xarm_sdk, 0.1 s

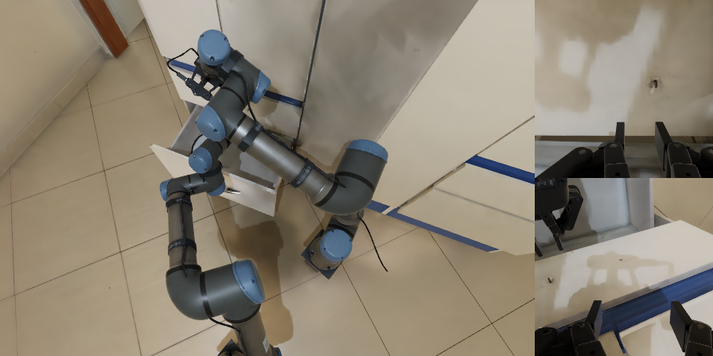R 664 -376 608, 45 -24 -86, 89 21 41, 60. L 608 -402 408, 32 -85 -42, -94 -35 0, 28. Camera 81 4 1301, 27 -30 -91, -74 -67 0
right.set_servo_cartesian([664.3, -375.9, 608.3, 154.4, 17.8, 95.2])
right.set_gripper_position(586)
left.set_servo_cartesian([608.0, -402.0, 408.4, -179.7, -65.3, -70.0])
left.set_gripper_position(272)

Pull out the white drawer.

right.set_servo_cartesian([664.3, -375.9, 608.4, 154.4, 17.8, 95.2])
right.set_gripper_position(579)
left.set_servo_cartesian([596.5, -329.8, 397.2, -179.3, -65.4, -70.4])
left.set_gripper_position(270)
